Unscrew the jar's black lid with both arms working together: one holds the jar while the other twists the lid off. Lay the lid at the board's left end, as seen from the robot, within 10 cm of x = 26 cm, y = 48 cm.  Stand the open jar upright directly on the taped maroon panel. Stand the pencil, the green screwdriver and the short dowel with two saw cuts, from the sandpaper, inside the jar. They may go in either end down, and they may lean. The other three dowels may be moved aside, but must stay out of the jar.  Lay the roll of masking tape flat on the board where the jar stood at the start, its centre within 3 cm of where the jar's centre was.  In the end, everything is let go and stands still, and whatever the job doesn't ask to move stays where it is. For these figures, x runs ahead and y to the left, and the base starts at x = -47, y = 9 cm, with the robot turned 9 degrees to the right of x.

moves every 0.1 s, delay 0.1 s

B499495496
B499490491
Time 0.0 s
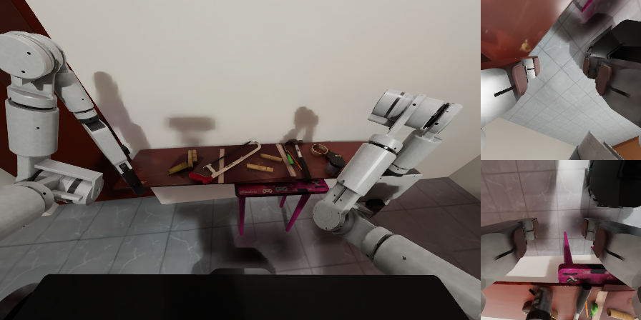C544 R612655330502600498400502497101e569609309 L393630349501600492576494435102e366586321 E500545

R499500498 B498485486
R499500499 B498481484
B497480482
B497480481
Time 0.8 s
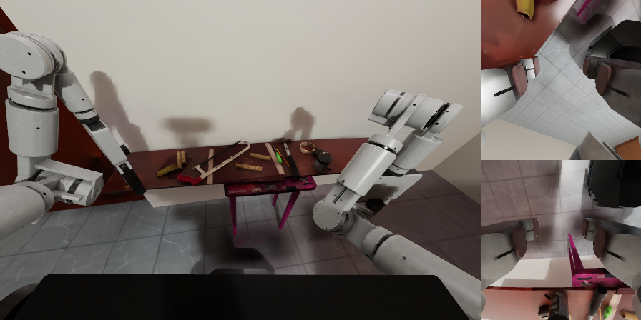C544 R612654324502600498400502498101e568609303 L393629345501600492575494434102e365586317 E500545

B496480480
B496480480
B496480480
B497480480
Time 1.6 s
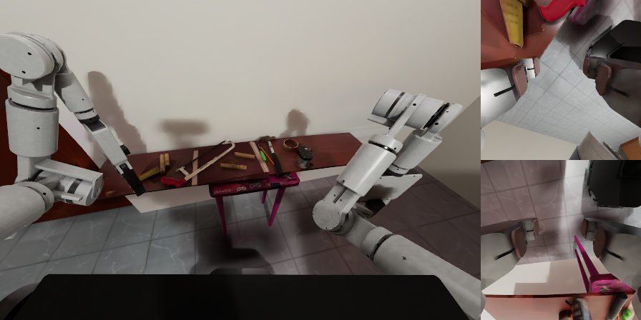C545 R612654323502600498400502498101e568608302 L394629345501600492575494434102e366585317 E500545

B497481480
B497481480
B497480480
B497480481
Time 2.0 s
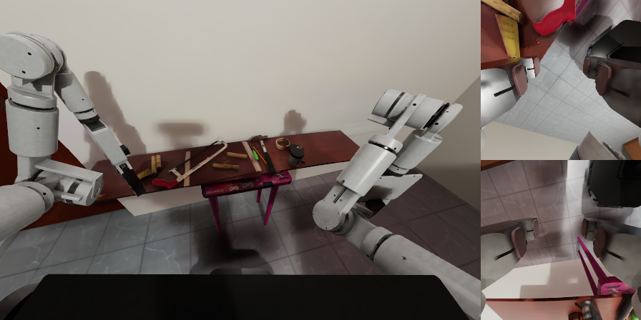C544 R612654322502600498400502499101e568608302 L394629345501600492575494434102e366586317 E500545

B497480480
B497480480
B497485485
B498490490
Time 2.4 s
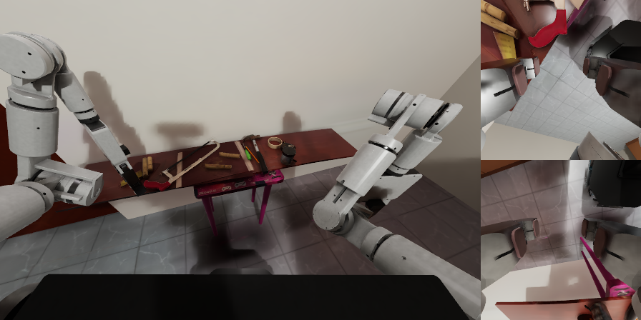C544 R611652323502600498400502498101e566606303 L392627344501600492575494434102e364584316 E500545

B499494494
hold
hold
hold
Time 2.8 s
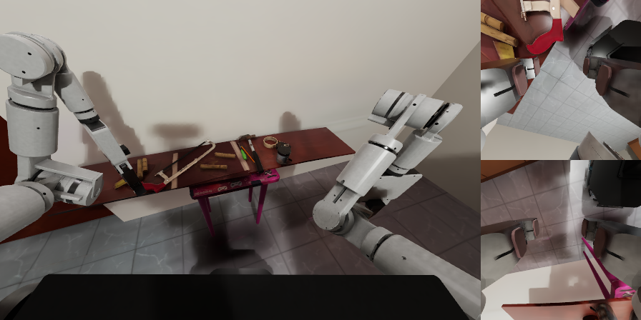C544 R612653324502600498400502497101e568607303 L394628345501600492575494434102e366585317 E500545

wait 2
R502500501500499499500e500501499
R507500504501495496500e499505496
R512499507502489491500e498511491
R517498511503484487500e498517486
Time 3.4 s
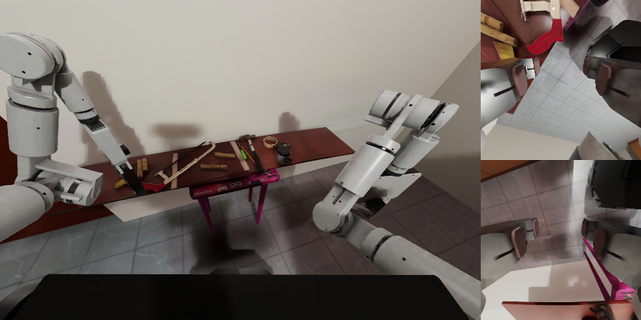C544 R615653325507600499400507492101e568609302 L394628345501600492575494434102e366585317 E500545

R518497515503480485500e497520482
R516494519503476482500e497523478
R512490524503472480500e498526474
R505488527502469479500e498527471
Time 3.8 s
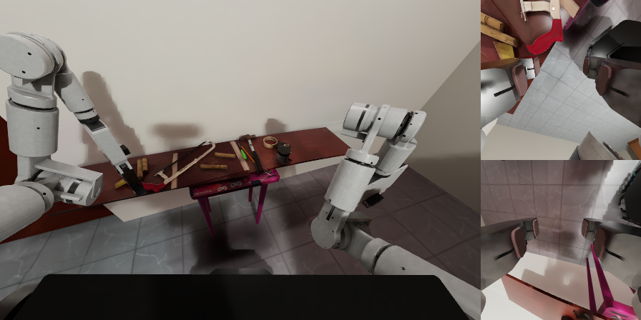C544 R622651333529595510413531462101e567618294 L394628345501600492575494434102e366585317 E500545

R495486529501467478500e498527468
R483486530500465478500e499526466
R472486529500465479500e500524466
R462488526500466480500e501522466
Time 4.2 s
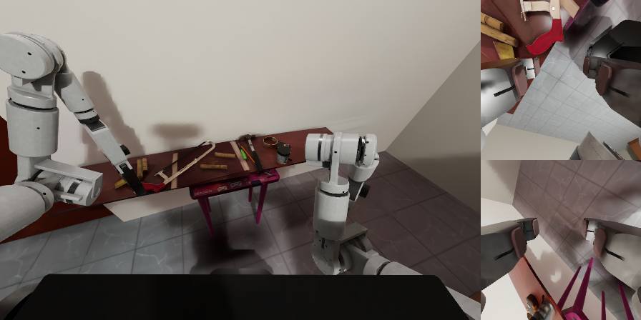C544 R618645346547582531455553428101e566628281 L394628345501600492575494434102e366585317 E500545

R455491522499467482500e501519468
R451493517498470484500e501515471
R452495512499474486500e501512474
R457497507499478489500e502510478
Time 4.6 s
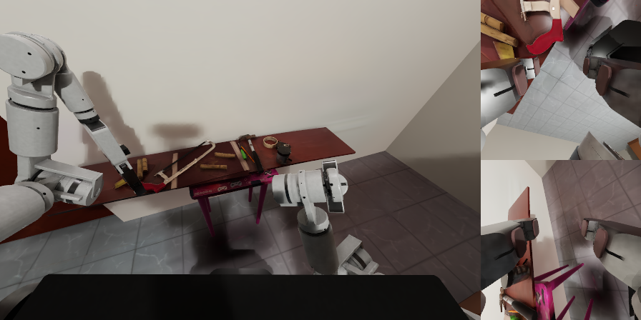C544 R599641355548570553506557418101e567636269 L394628345501600492575494434102e366585317 E500545

R467499503499484492500e502507484
R480500501500491496500e501504490
R492500500500496498500e501502495
hold
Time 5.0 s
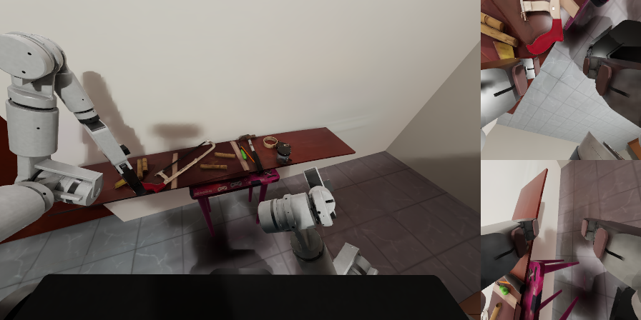C544 R588640356543566562528555421101e567638262 L394628345501600492575494434102e366585317 E500545

hold
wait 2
R500500502e501500500
R501499510501496497500e504502497
R502498520501492494500e509506493
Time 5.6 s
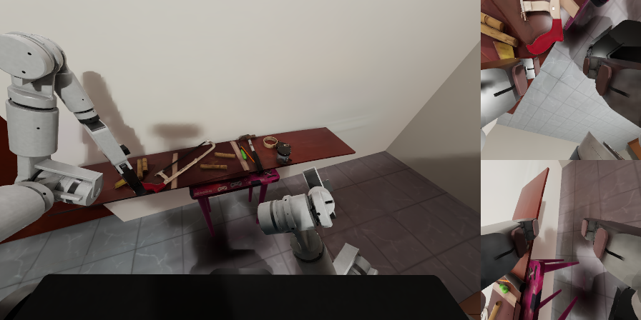C544 R587640357542565563530555422101e568639262 L394628345501600492575494434102e366585317 E500545

R503498526502490491500e513508490
R501498532503487488500e518511486
R499499536502484485500e521512482
R496500537502482484500e523512480
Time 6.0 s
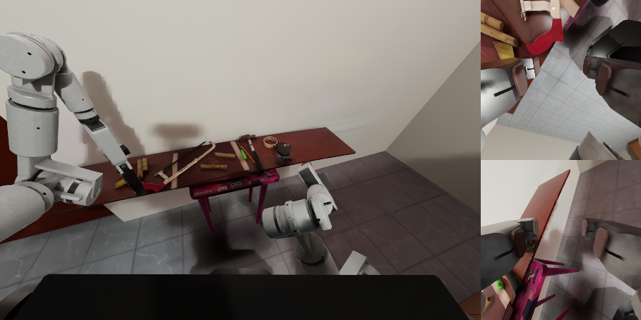C544 R587638370539557572552552432101e574643257 L394628345501600492575494434102e366585317 E500545

R491501536503481483500e526512476
R487502533504480482500e528512474
R483504529503480481500e529510473
R479505524503480482500e528508473
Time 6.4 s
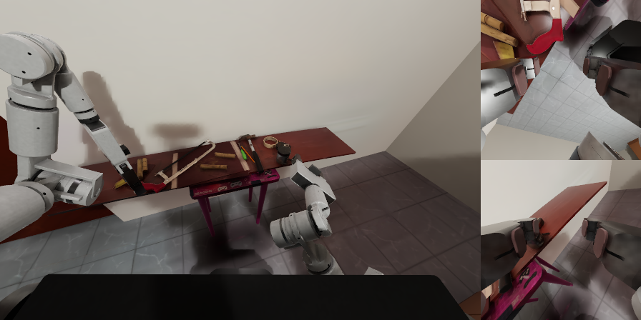C544 R581637386529543586581537454101e585648247 L394628345501600492575494434102e366585317 E500545

R475507519504480483500e528506472
R474508512504482484500e527505473
R474509506503483485500e524503476
R476508503503485487500e521501479
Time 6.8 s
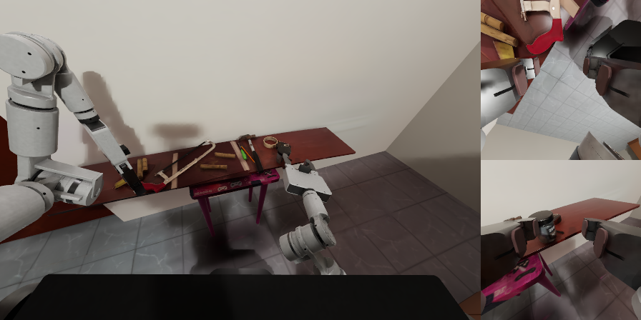C544 R571638393514533593596519479101e595650238 L394628345501600492575494434102e366585317 E500545

R480507500503488490500e517500482
R484506498502491493500e512500487
R492504498501495496500e507499492
R498501499e503500497
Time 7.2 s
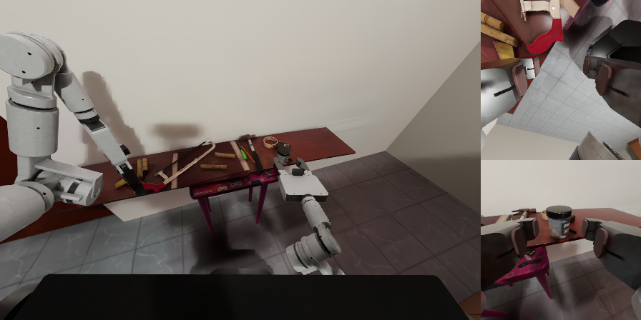C544 R561641393500528596600504499101e602650230 L394628345501600492575494434102e366585317 E500545

hold
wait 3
R499503505
R499506511
R500508513
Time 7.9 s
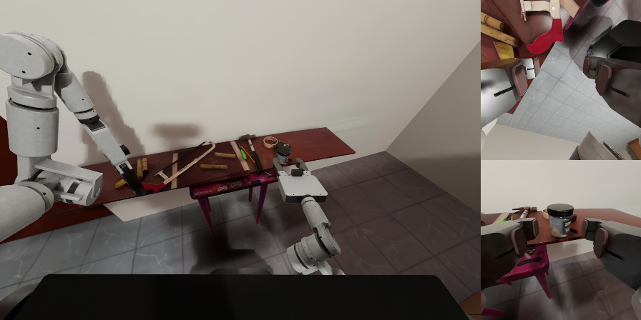C544 R561643394500528596600502500101e603650230 L394628345501600492575494434102e366585317 E500545

R500507512
R500506511e494500504
R500506512e493499504
R500507512
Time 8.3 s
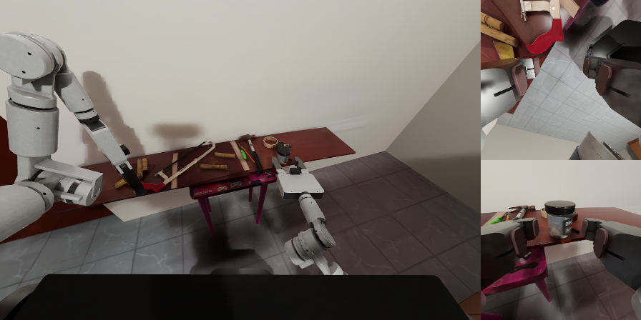C544 R561646400500528596600503500101e602650233 L394628345501600492575494434102e366585317 E500545

R501507512
R500506512
R500504513
R500503512
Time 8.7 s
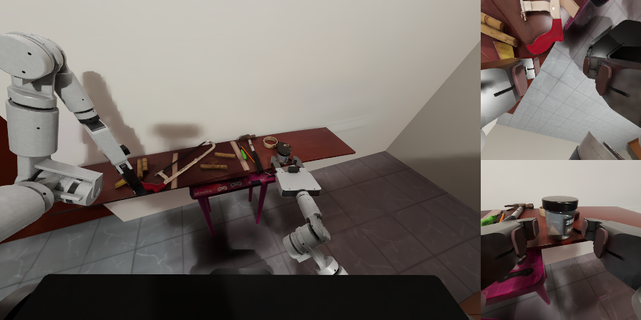C544 R561648404500528596600502500101e601650235 L394628345501600492575494434102e366585317 E500545

R500501506500500500465
R500500502500500500465
hold
hold
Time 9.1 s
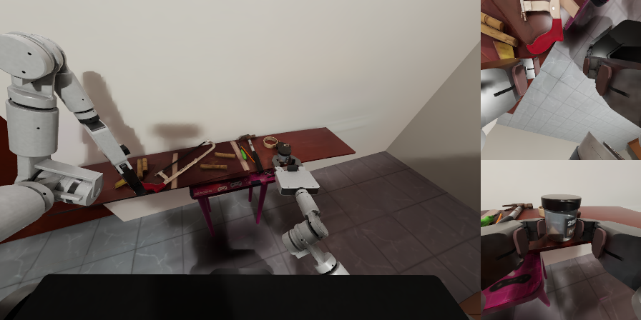C544 R561649407500528596600502500066e601650237 L394628345501600492575494434102e366585317 E500545

hold
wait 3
R500493500
R500488500
R500484500
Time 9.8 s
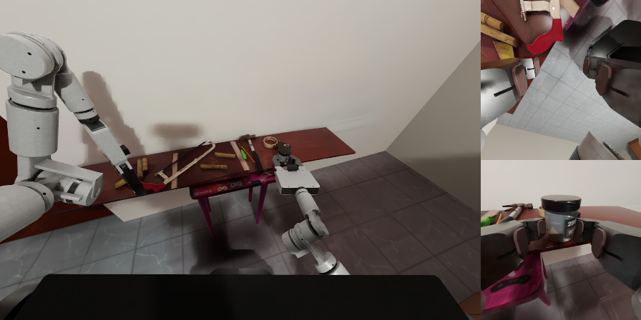C544 R561648407500528596600502499067e601650238 L394628345501600492575494434102e366585317 E500545

R500486500
R500485500e490499502
R500485500e488499502
R500485500
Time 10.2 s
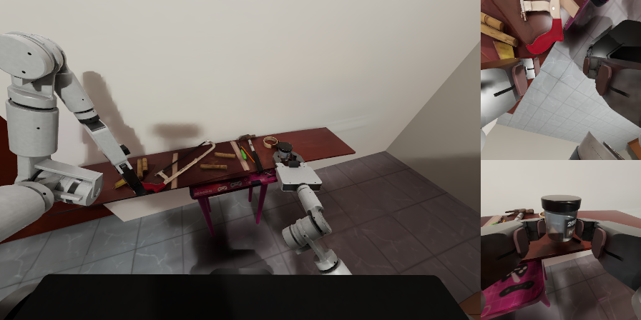C544 R561642407500528596600502500067e598650240 L394628345501600492575494434102e366585317 E500545

R499486500
R499491501
R500497501
hold
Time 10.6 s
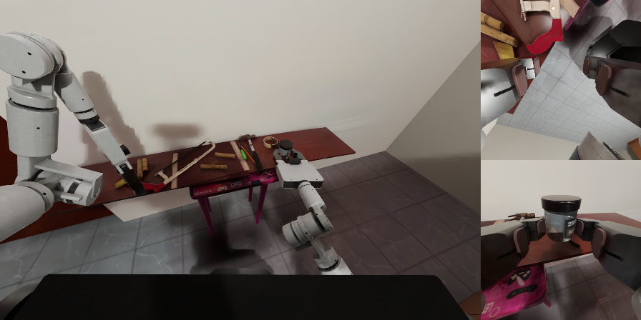C544 R561638407500528596600503499067e596650241 L394628345501600492575494434102e366585317 E500545

hold
R500497500501501500500e499500499
R501489503504501501500e500500496
R499479505508501502500e501500493
R495471505511500502500e502500491
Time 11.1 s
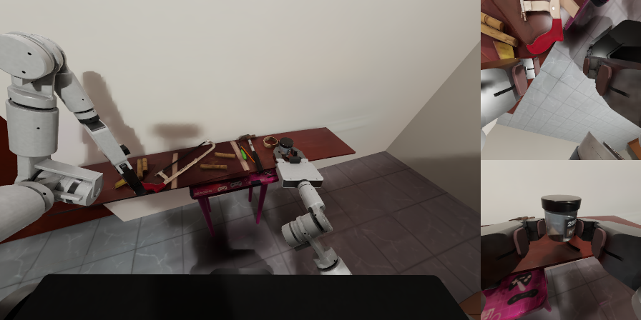C544 R561634408500523597600504499067e596650240 L394628345501600492575494434102e366585317 E500545

R486468503513498502500e503500489
R474467500514495502500e503500487
R460472495513492501500e503500487
R446481488511488500500e503500486
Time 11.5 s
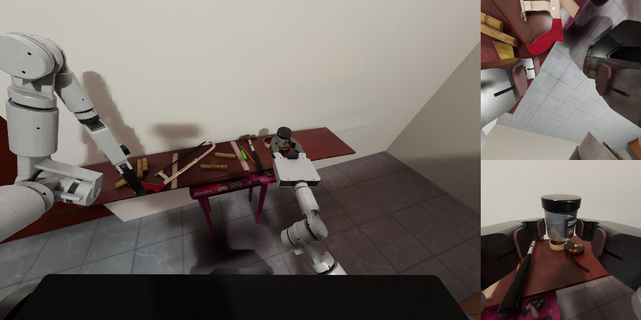C544 R554620409497505600600508503067e597650237 L394628345501600492575494434102e366585317 E500545

R434494482508485499500e503499485
R429509477505484499500e503499486
R428520473502483498500e503499487
R432530472499484497500e502499488
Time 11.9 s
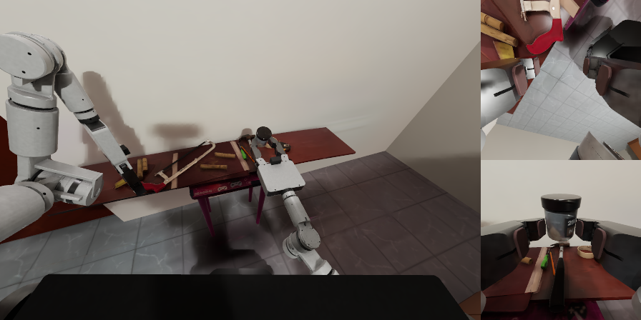C544 R524617400473492596596506528067e598650230 L394628345501600492575494434102e366585317 E500545

R443533473497486497500e502499490
R458530477497489498500e502499493
R476519486498494499500e501499495
R493508496e500500498
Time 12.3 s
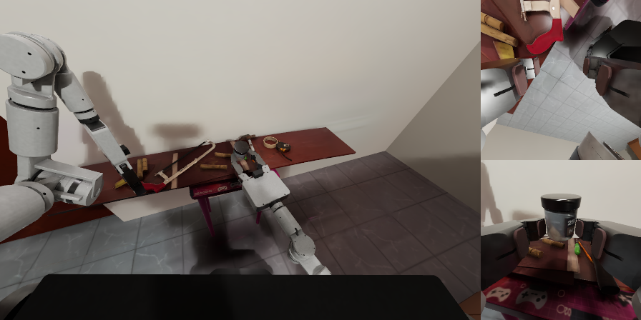C544 R501629390455496589589504545067e599650227 L394628345501600492575494434102e366585317 E500545

R499501499
hold
hold
hold
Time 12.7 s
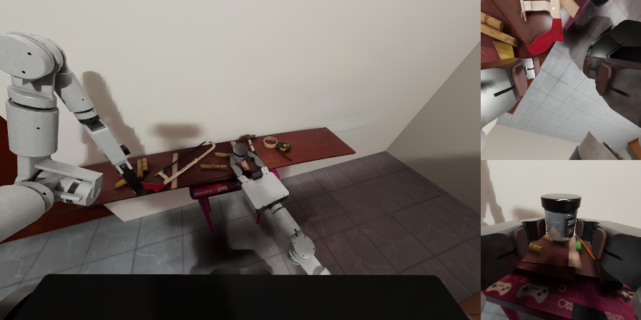C544 R501631389455497589589504546067e599650227 L394628345501600492575494434102e366585317 E500545

R495497500500499500500e497499500
R480489498501495501500e494500506
R461478494503491502500e491500513
R447474491504488501500e488500520
R436474487503485499500e482498524
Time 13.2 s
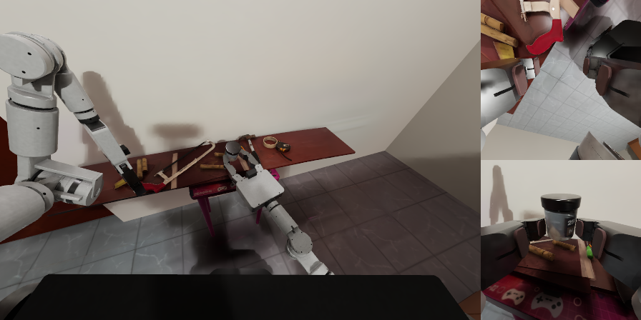C544 R493626388449495586585505552067e598650229 L394628345501600492575494434102e366585317 E500545

R428479482500484499500e481497529
R433492484498485495500e488497538
R436502484497485493500e485495538
R443512486495487492500e480492534
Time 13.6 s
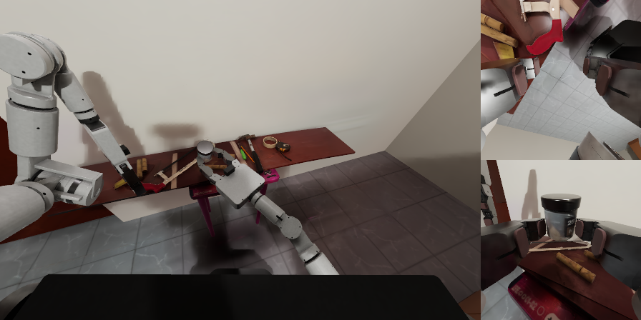C545 R460622379431496572572502569067e585651238 L390630345501600492574494433102e362587317 E500545

R454521490493489490500e480491533
R467526495491493490500e482490531
R479526500492496490500e484490527
R487524502493498491500e486490522
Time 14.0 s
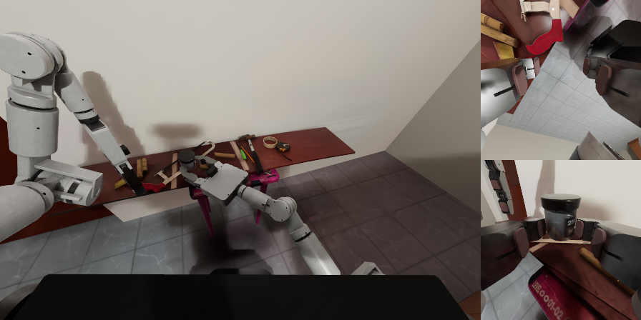C544 R442631375420516557559502581067e582645255 L394628345501600492575494434102e366585317 E500545

R494518504494500493500e489492516
R497510503497500496500e494495510
R499502502e497498504
hold
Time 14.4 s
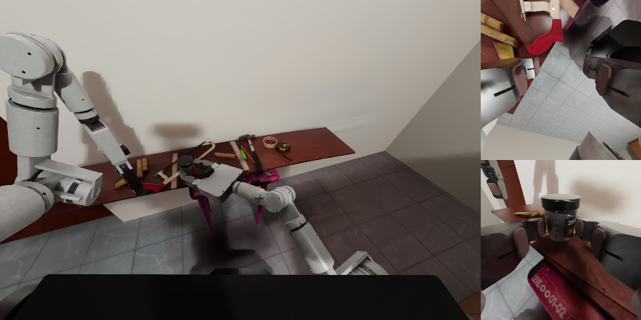C545 R438640376422527557560503580067e574644258 L391629346501600492574494433102e363586318 E500545

hold
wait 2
R500504499
R499508498
R499509498
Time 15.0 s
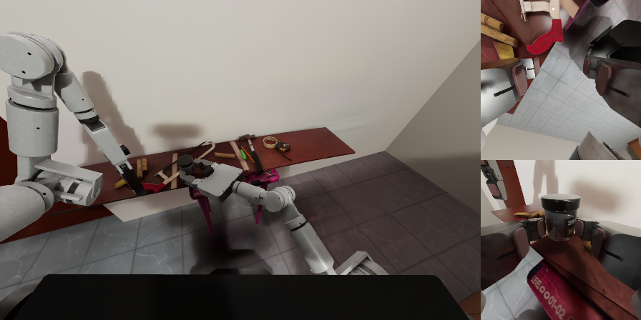C545 R438640377422527557560503580067e574644258 L391629346501600492574494433102e363586318 E500545

R500508498e511501507
R500508498e513501509
R500507500
R499506499
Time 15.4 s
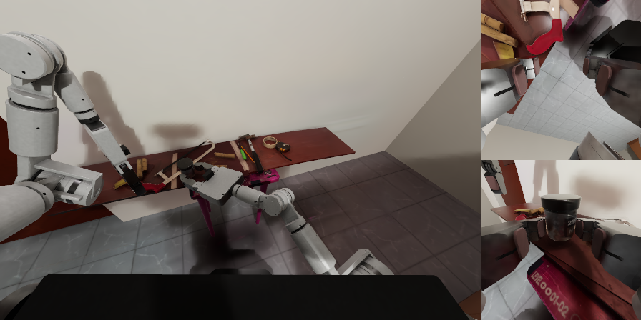C545 R438643376422527557560503580067e578645259 L391629346501600492574494433102e363586318 E500545

R500503499
R501503500
R500504500e508500508
R500505500e509499509
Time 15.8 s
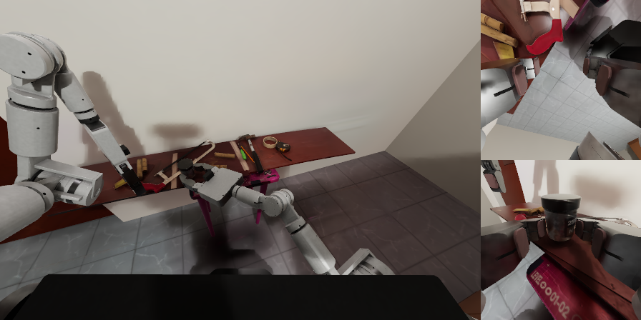C545 R438645375422527557560503580067e579645259 L391629346501600492574494433102e363586318 E500545

R501504501
R500503500
R500503500
R500503500
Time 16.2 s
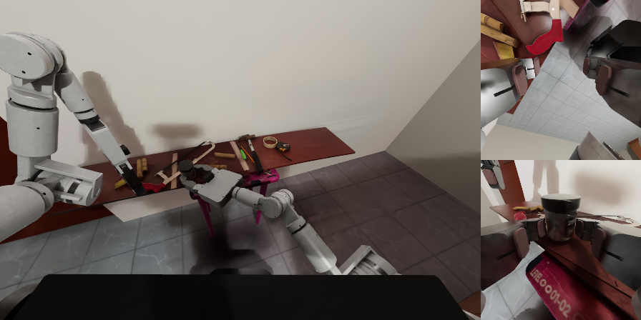C545 R438647375422527557560503580067e581645261 L391629346501600492574494433102e363586318 E500545

R500503500e506499506
Re506499508
R501501501
R500502500
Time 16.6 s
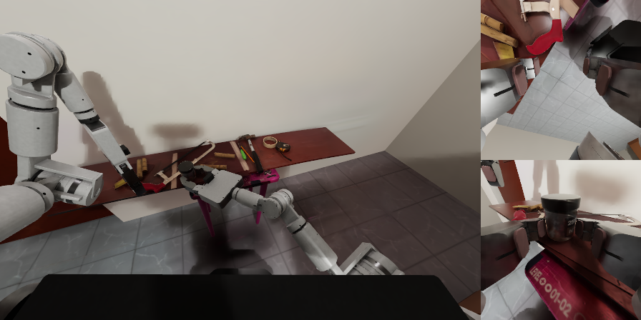C545 R439648375422527556559503581067e585645263 L393629345501600492574494434102e365586317 E500545

R500502500
R500502500
R500502500
R500502500
